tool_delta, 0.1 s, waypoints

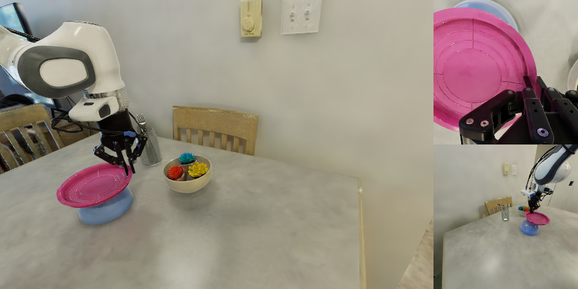R -260 307 493, 0 100 2, 85 -1 53, 10. Camera 428, -3 45 89, 100 7 0

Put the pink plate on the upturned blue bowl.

R527498503501497503490
